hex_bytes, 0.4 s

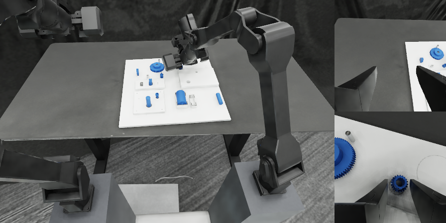R 53 501 696, -22 80 56, 92 -1 38, 27. L -256 257 509, -5 66 75, 100 -1 7, 49. Camera 533, -1 76 65, 100 1 0

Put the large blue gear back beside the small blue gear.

8818067617FF7F58037028008008008008008006BE
